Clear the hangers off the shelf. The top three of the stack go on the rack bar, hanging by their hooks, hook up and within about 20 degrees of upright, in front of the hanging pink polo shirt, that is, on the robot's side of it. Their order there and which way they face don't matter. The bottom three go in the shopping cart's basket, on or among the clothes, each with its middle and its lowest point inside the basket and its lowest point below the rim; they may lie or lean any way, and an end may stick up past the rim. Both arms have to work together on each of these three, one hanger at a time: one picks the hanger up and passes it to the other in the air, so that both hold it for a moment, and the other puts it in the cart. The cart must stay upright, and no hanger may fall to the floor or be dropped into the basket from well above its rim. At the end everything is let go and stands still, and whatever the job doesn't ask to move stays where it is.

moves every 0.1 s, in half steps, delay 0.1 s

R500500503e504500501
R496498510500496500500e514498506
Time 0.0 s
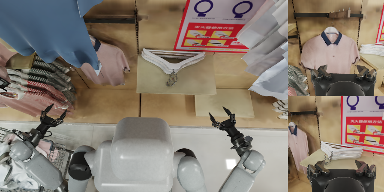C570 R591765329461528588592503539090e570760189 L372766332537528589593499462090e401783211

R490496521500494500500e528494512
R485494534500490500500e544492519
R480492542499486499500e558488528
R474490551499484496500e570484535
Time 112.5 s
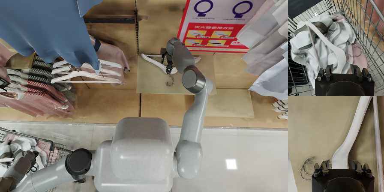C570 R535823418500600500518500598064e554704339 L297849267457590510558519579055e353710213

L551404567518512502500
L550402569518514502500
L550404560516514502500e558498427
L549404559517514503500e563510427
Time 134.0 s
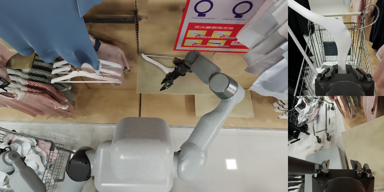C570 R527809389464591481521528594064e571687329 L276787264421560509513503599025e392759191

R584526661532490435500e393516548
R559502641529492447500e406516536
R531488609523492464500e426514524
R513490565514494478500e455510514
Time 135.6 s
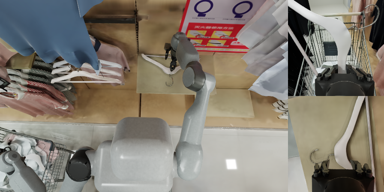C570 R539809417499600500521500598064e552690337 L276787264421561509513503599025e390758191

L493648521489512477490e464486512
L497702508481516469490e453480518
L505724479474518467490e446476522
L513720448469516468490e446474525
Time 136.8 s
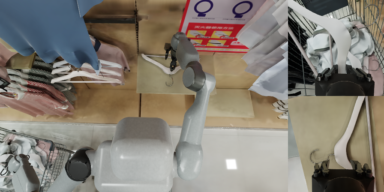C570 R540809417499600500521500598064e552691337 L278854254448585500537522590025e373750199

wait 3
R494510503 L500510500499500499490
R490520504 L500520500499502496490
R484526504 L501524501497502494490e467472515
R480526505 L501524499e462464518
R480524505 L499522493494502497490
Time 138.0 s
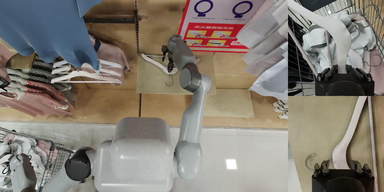C570 R535818418500600500521500598064e550698339 L279864255453588499540523589025e366746205

R491520503 L499528490493504496490
R487518504 L503530492496502496490
R491514503 L501526499496502496490
R493510501 L501526501e476490532
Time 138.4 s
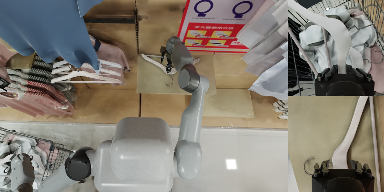C570 R535822418501600500522500598064e549702340 L279870254456590496543525587025e360744211

R496506501e508512500 L500524500497502497490e474486534
R494506503e511512500 L500522494494502497490
R494506500 L501520496496500496490
R499506499 L501518501
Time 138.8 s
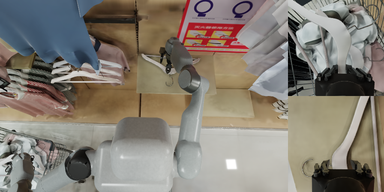C570 R534824419501600500521500598064e550704340 L279874253458590495545526586025e357743216

R499504499 L499516501499502499490e486494522
R499504501 L501514499e484490524
L499510499497502497490
R499502501 L501510499
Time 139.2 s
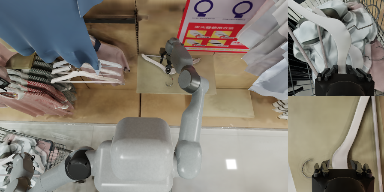C570 R534825419501600500522500598064e550705340 L279877253459591494546526585025e355743219

L500508503
R497502500 L501508501
R497502500e510508499 L501510501499500499490e490496518
R496502501e510510499 L501512499e488494522
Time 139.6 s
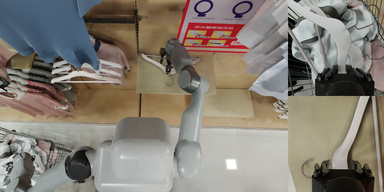C570 R535825419502600500521499598064e550705340 L280879253460591494546526585025e355744221

R493504498 L499508501499502499490
R499504499 L501510499
L500510500499500499490
R500502500 L501510501497500497490
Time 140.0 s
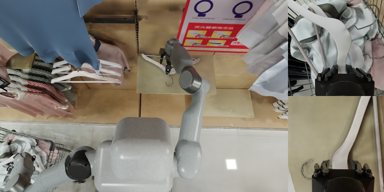C570 R534826419501600500521500598064e551707340 L279881253460592493547527584025e354744224

L501512501
R499502501 L501510501e494500517
R500502503 L503510500500500497490e493496515
L500504500
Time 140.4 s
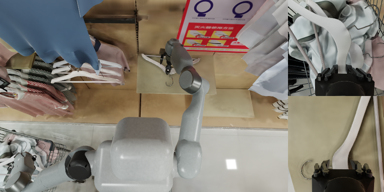C570 R534827419501600500522500598064e551707340 L280883253462592493548526584025e353745226

hold
R496498501
R496498501
hold
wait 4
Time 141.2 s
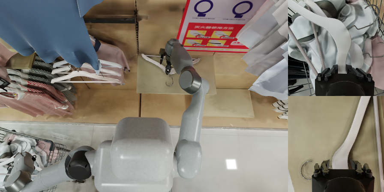C570 R534827419501600500522500598064e551707340 L280883253462592493548526584025e353745227

L500504500
L500508500
L501510499
L501510499
L501510499
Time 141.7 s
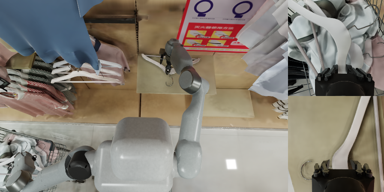C570 R534827419501600500522500598064e551707340 L279884254462592493548526584025e353746228

L501512499
L501512499e497502511
L501508499e494496511
L497504500
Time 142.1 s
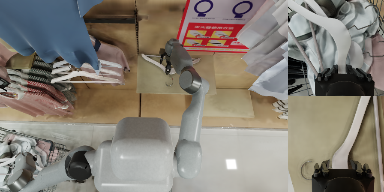C570 R534827419501600500522500598064e551707340 L280886253462592492548526584025e353748229

L500508500
L500510500
L501512499
L501506499
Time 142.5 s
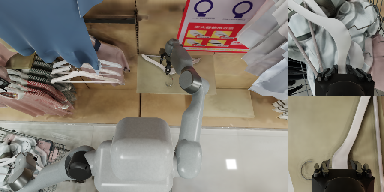C570 R534827419501600500522500598064e551707340 L279888254462592493548526584025e353749230

L501506499
L501510499
L501512499
L501512499e497504511
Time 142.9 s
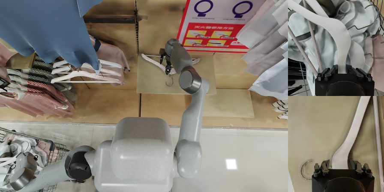C570 R534826419501600500522500598064e551707340 L279889253462592492548527584025e354750231

L503508500e496498510
L500500500
hold
hold
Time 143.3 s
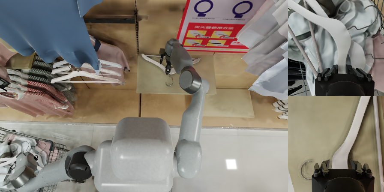C570 R534826419501600500522500598064e551707340 L279890253462592492548527584025e353750232

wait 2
L501502499500500500532
L500502500500500500532
L500502500500500500527
L500502500500500500510
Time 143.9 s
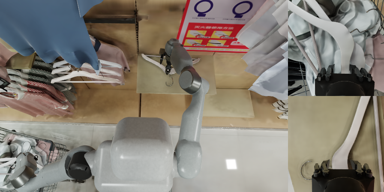C570 R534826419501600500522500598064e551707340 L279890253462592493548526584054e353750232

hold
hold
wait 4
L507484502
L513468502
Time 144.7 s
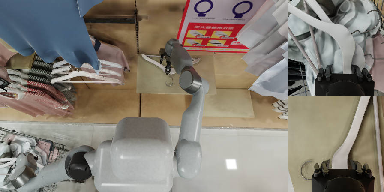C570 R534826419501600500522500598064e551707340 L280888253462592492547527584055e352746231

L520450509
L528440512
L535430522503506500500
L541424527506508500500
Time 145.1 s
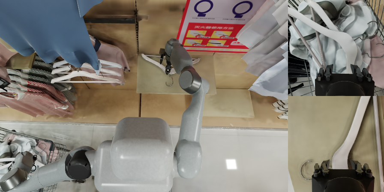C570 R534826419501600500522500598064e551707340 L283876255461592493547526584055e349733229

L549420536508512500500
L550416543510514502500
L552412547513514502500
L550410552516512502500
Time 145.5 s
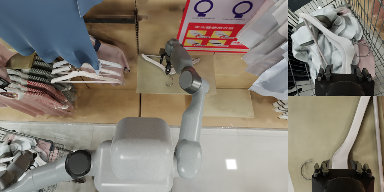C570 R534826419501600500522500598064e551707340 L291859262459591503554521581055e349715222

L550408552516512502500
L550408557517514503500e555486405
L549408556514514503500e561498405
L550408560517512503500
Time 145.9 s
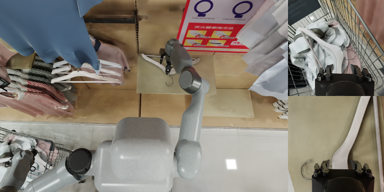C570 R534826419501600500522500598064e551707340 L301838272457589517561514578055e359708203

L547404566518514504500
L549406553514514503500e553494443
L549406553514514503500e556502443
L546404559517512503500
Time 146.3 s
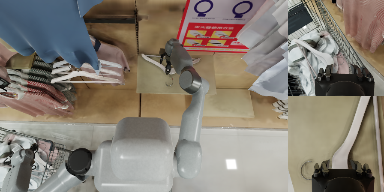C570 R534826419501600500522500598064e551707340 L309821280457586528567509574055e369706193

L546406556517514503500
L545408551515514504500
L539418543511512503500
L536426540510512504500e530498479
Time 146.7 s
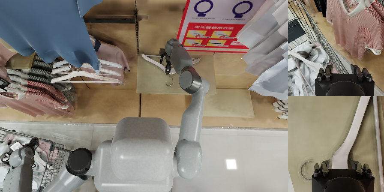C570 R534826419501600500522500598064e551707340 L317803290458581541573503568055e376704186

L521458521506506503500e519506485
L511486511
L503498506
L501498504
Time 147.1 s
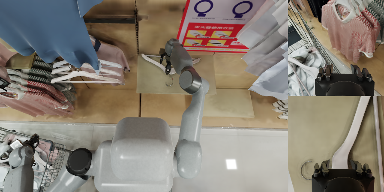C570 R534826419501600500522500598064e551707340 L320798293459580544575502566055e379705184

L503498503
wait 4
L500502503503500500500e500504500
L501510513509502497500e503516497
L507522524516502493500e503536494
L509532535523502492500e504554493
L519540548530504490500e509570494
